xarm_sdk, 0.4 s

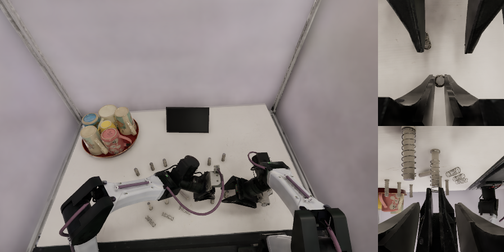R 201 -184 90, 3 56 -83, -100 9 2, 46. L 210 -136 78, -6 -83 -55, -100 6 2, 15. Camera -105 -46 859, 66 -1 -75, -5 -100 -3
right.set_servo_cartesian([201.1, -183.7, 90.4, 178.5, 34.2, -96.1])
right.set_gripper_position(455)
left.set_servo_cartesian([209.7, -135.8, 77.6, 178.2, -56.3, -92.1])
left.set_gripper_position(143)

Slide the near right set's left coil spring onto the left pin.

right.set_servo_cartesian([206.1, -180.6, 105.2, 181.5, 36.6, -93.9])
right.set_gripper_position(449)
left.set_servo_cartesian([202.6, -131.7, 64.7, 175.6, -54.7, -90.9])
left.set_gripper_position(128)
